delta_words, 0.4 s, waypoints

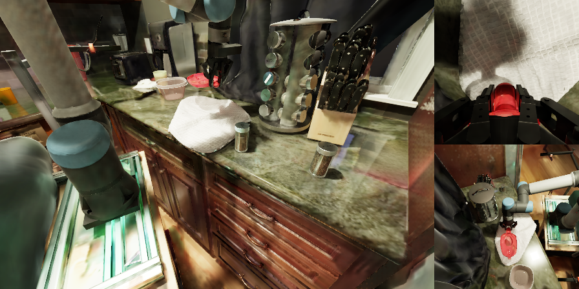R -14 205 733, -11 98 18, -87 0 -50, 30. Camera 349, -2 57 82, 100 4 0

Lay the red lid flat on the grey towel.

R right 2 down 83 away 2 tipaway 0 close 30
